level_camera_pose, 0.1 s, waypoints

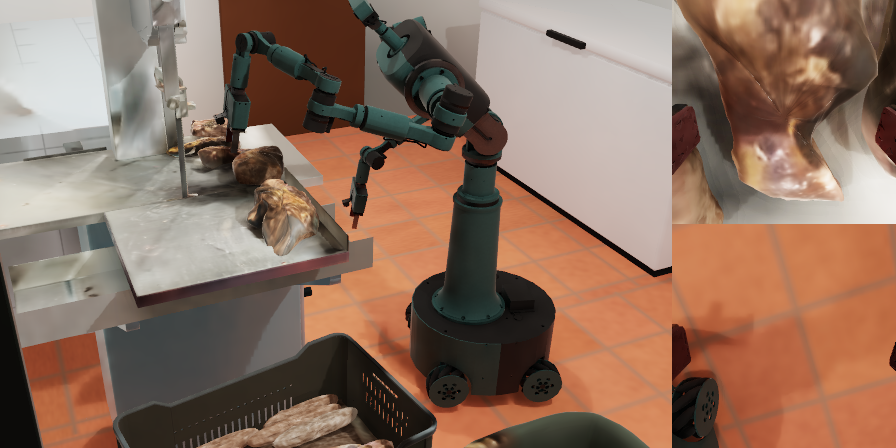R 67 1426 2737, -16 99 1, -7 -2 100, 86. L -286 843 2072, -17 98 -4, -27 0 96, 75. Base. Camera 1410, 0 47 88, 100 0 0
R517857934484599501493498600086 L428711768483598496473500596075 B500500500

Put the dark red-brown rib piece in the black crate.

L428713768483598496472499596073
